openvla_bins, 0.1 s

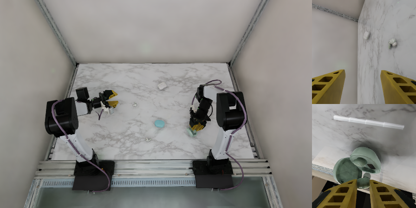R 220 143 966, -24 87 43, 96 14 25, 19. L -232 -35 1003, 88 -25 41, -6 78 62, 52. Camera 951, 1 -51 -86

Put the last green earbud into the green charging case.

128 128 128 128 129 128 40 128 128 128 128 128 128 139
